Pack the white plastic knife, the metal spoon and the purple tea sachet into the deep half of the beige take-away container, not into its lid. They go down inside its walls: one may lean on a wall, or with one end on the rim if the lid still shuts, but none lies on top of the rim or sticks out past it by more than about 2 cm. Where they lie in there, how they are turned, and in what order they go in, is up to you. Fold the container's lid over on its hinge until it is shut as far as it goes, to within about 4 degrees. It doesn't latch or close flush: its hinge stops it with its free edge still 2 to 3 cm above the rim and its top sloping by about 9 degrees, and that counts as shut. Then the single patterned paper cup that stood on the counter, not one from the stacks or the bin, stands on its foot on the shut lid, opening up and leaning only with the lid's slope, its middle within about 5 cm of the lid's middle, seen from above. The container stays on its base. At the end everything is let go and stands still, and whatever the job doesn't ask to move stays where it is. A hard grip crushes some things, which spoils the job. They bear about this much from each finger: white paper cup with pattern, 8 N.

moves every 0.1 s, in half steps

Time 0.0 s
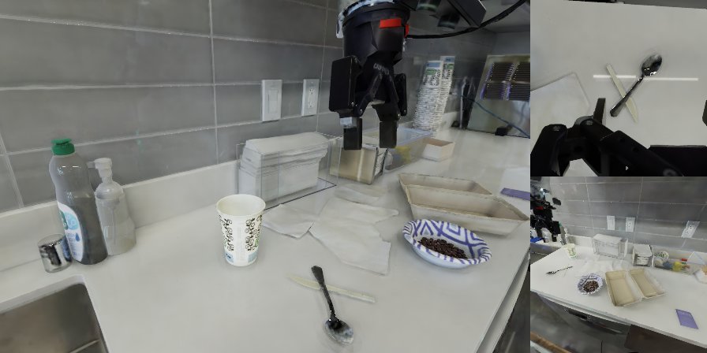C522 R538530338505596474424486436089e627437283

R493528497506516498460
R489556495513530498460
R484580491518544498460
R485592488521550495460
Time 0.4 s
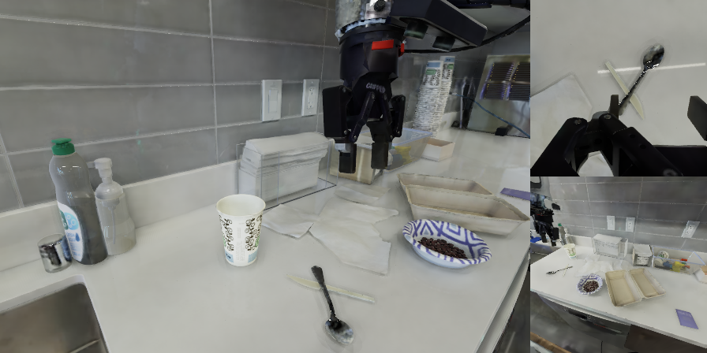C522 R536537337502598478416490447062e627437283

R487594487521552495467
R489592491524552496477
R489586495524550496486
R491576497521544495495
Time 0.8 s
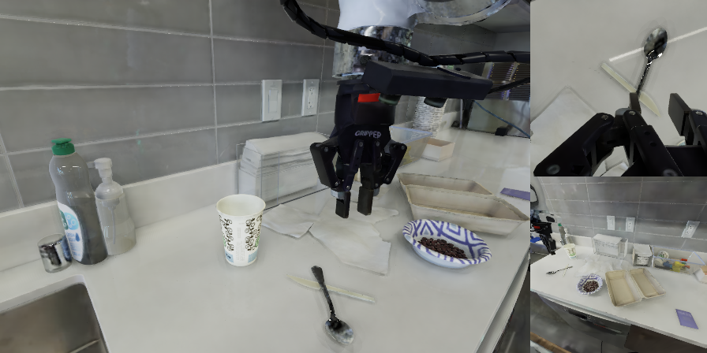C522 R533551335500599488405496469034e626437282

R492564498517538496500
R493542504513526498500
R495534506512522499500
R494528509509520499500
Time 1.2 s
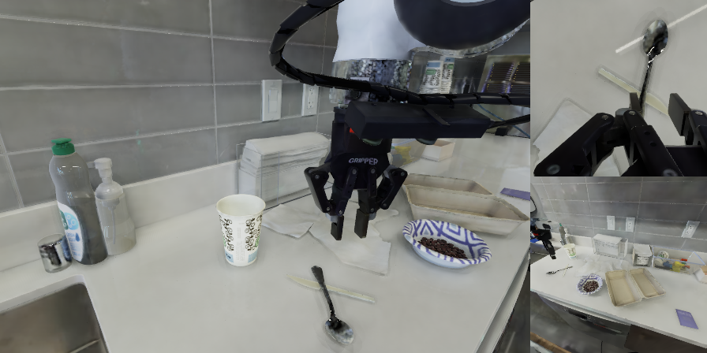C522 R532558334500600493402498482034e624438283

R496528508509520499500
R495526506509516499500
R496526508509516499500
R496524508509514499500
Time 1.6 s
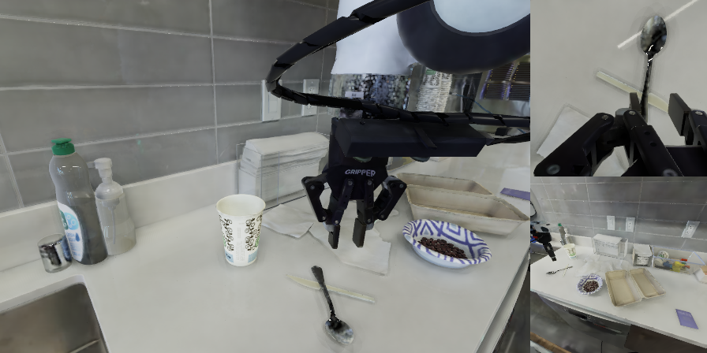C522 R532561333500600496401499489034e623438283

R496524508509514499500
R496522508506512498500
R497516507504510499500
R498512508504506499500
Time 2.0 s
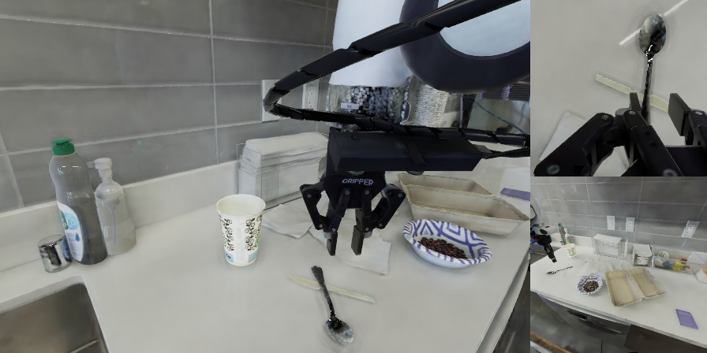C522 R531564333500600498400500494034e622438284

R500506510504504499500
R500504510
R498504508
R498504508
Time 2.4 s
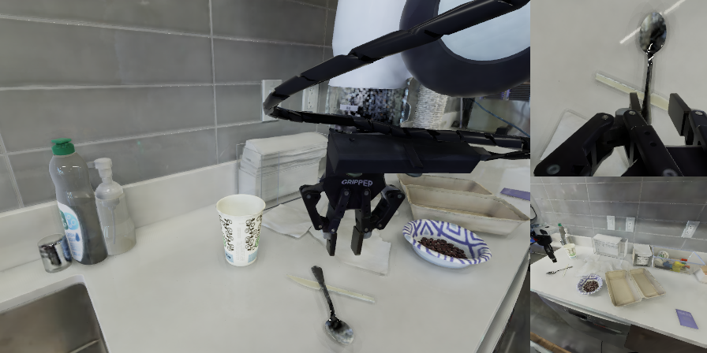C522 R531564334500600499400500495034e621438284

R500504507
R499504506
hold
hold
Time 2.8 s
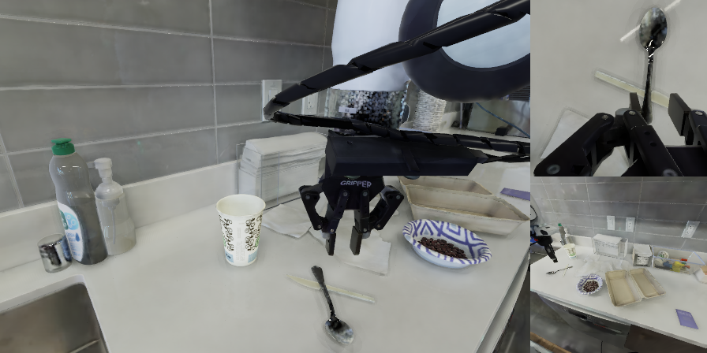C522 R531565334500600500400500495034e621438285

hold
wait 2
R494526495500500500492
R489556491500500500492
R487584487500500500494
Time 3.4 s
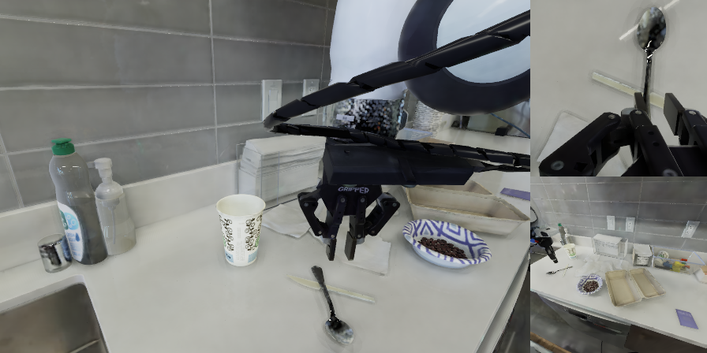C522 R530568334500600501400500495025e619439286

R485600486
R488594489
R490584492
R493564497
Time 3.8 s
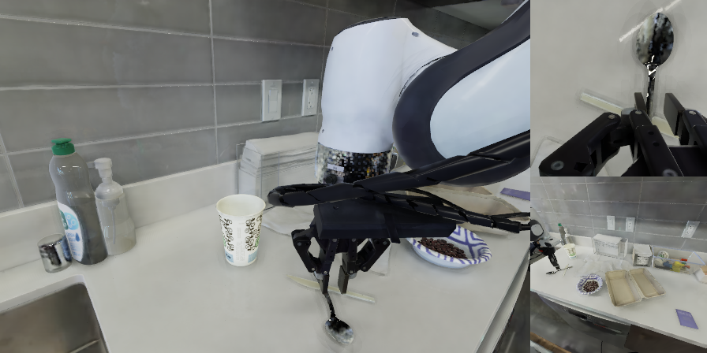C522 R529580332500600501400500495025e612441293

R496548501
R498532504
R499522506
R500512507
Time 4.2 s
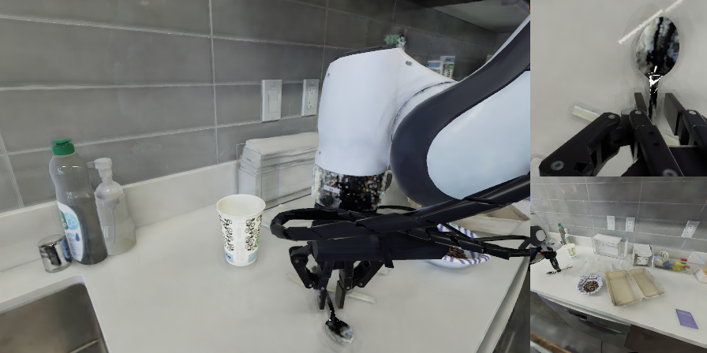C522 R528587331500600500400500495025e608443297

R500508507
R500504507
R501504509
R501502509
R501502509
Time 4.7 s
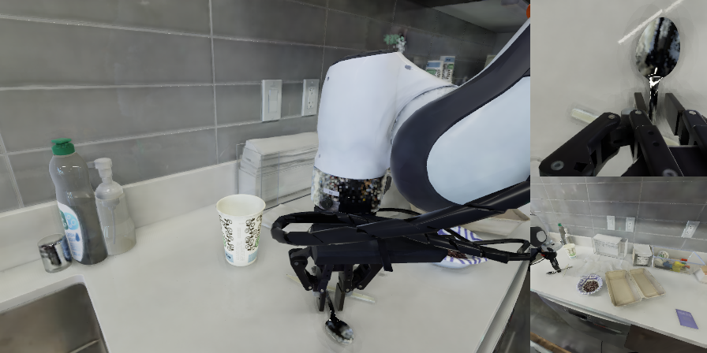C522 R528588331500600500400500495025e608443298

R501502509500500500475
R501502509500500500475
R502502506500500500477
R499502503500500500487
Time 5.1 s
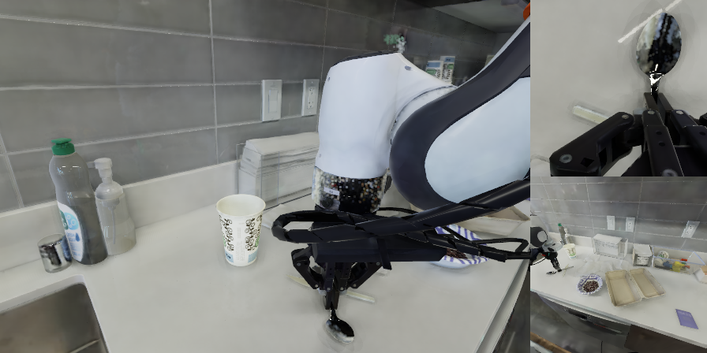C522 R529588332500600500400500496008e608443298

R497502499500500500493
R497502499500498500493
R498480497500498500493
R498458497
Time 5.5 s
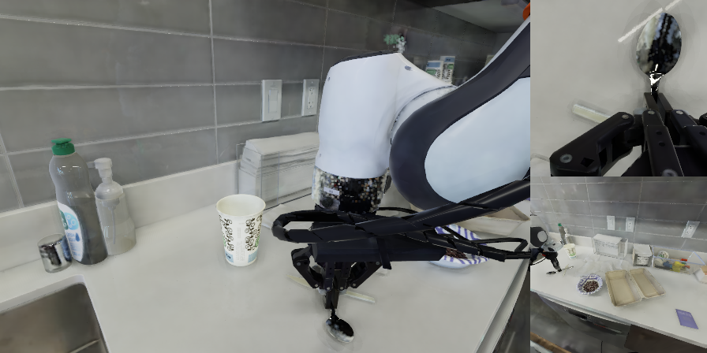C522 R529588332500600500400500496007e608443298

R500418500
R507382500
R516376499
R522388497
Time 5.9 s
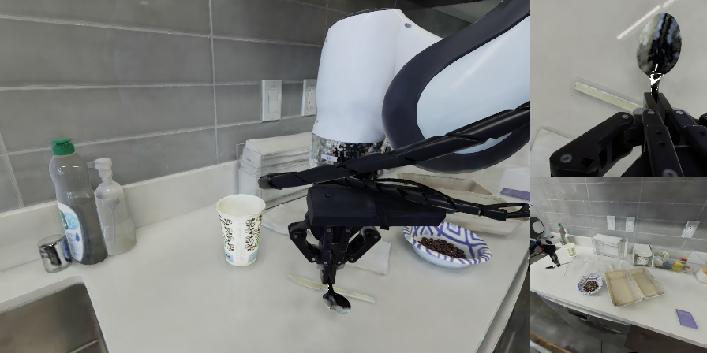C522 R527576335499600502400499496007e613440293

R524424489
R522456485
R519478485493498497493
R518490483493498497493
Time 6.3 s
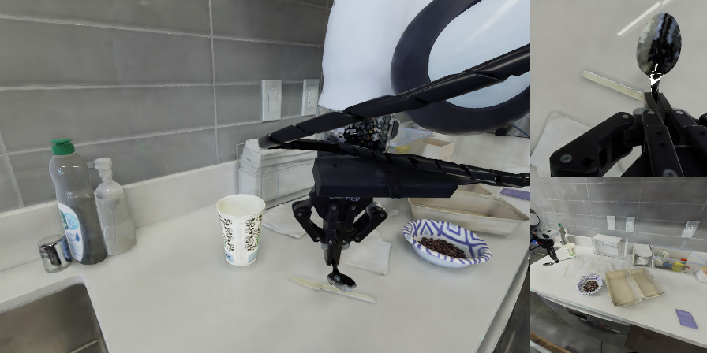C522 R528570335499600503400499496007e617439288

R516492484493498497493
R511490488
R509490492
R507492496
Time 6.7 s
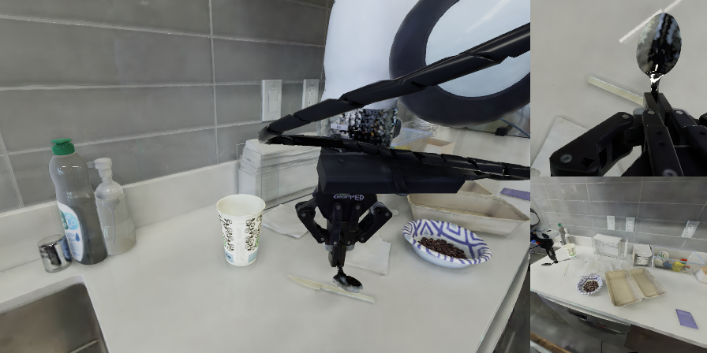C522 R529569334500600500400500495007e618439288

R505496497
hold
hold
hold
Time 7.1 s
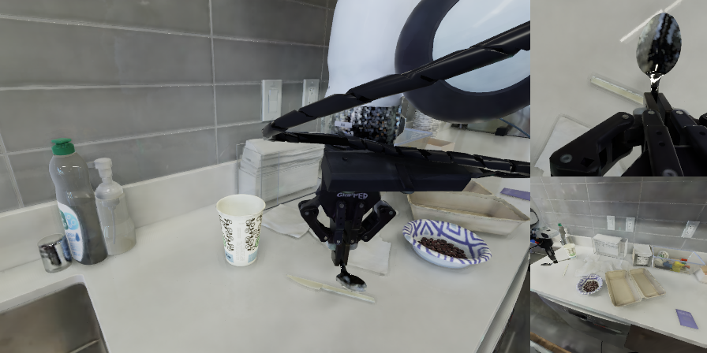C522 R530568333500600500400500495007e619438286

hold
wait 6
R522500519501492502493
R546498536501482502493
R570496554501476502493
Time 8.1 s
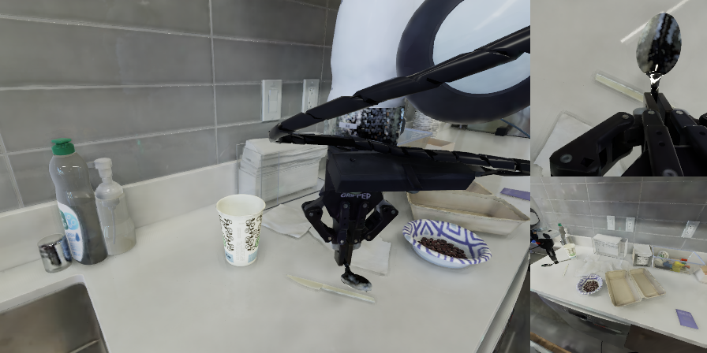C522 R533569335501600499401501490007e619438286

R565494550501480502493
R570490549501478502493
R571490548502474503493
R579490553502470503493
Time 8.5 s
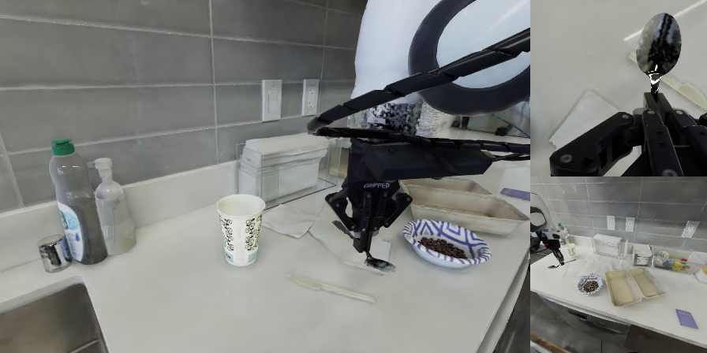C522 R543568343501600499402501478007e623438285

R568490543501476502493
R569490545501476502493
R572490545501474502493
R581492551501470502493
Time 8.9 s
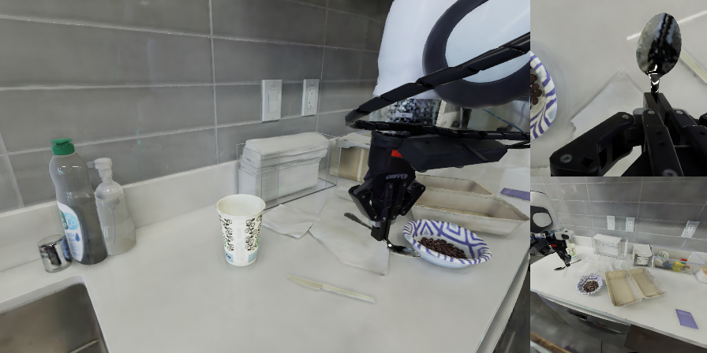C522 R552568350500600499406500466007e626437284

R568492543501476502493
R571492544503476501493
R574492544503474501493
R583490550503470501493
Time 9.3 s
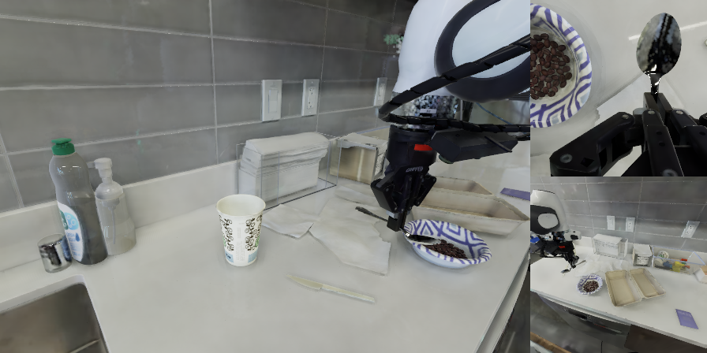C522 R562567356499600499411499455007e629437283

R571492544502474499493
R575492546503474498493
R579492548503472498493
R588492554503468498493
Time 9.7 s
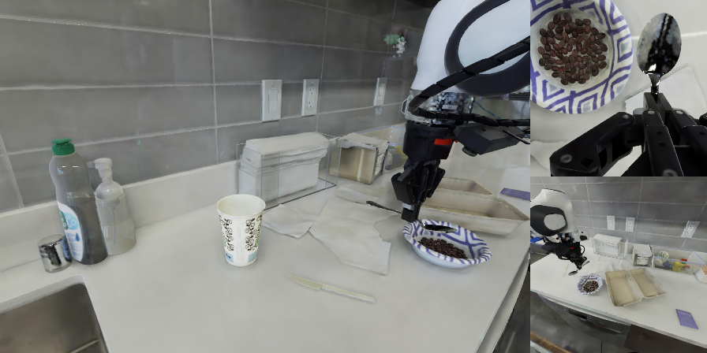C522 R571567363498600499417498444007e632437283

R575492546502474496493
R577492547502474496493
R579490548502472496493
R586490555502468496493
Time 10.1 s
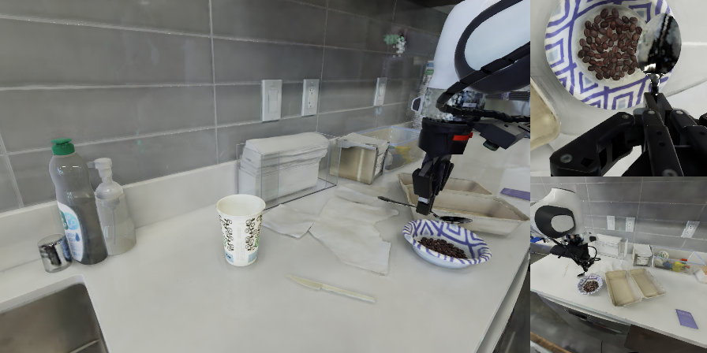C522 R581566370498600499425498433007e633437284

R573488547502474496493
R574488552502474496493
R576488555501470494493
R583488562501468494493
